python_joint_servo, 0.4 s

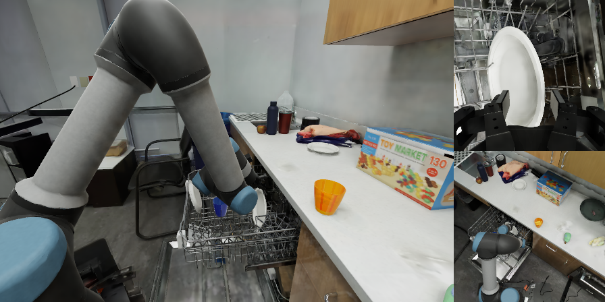R joints -186 -53 121 -191 -94 -56, 633 50 789, 54 -12 -84, 61 -63 48, 47. Camera 93 -335 1234, 64 68 -36, 73 -69 -1
arm.servo_j([-3.251, -0.922, 2.105, -3.334, -1.637, -0.977])
arm.gripper.move(0.047)

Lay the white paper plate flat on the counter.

arm.servo_j([-3.254, -0.864, 2.072, -3.358, -1.640, -0.974])
arm.gripper.move(0.002)
